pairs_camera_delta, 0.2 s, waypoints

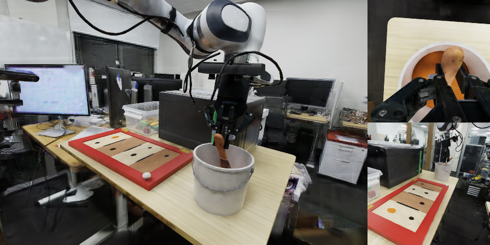R 95 51 449, -23 97 -2, -83 -18 53, 23. Camera 354, 5 -96 -27

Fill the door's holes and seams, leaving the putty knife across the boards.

position x=-2 y=+41 z=+16 rotation rx=+1.4 ry=-0.4 rz=-0.5 grip=-22
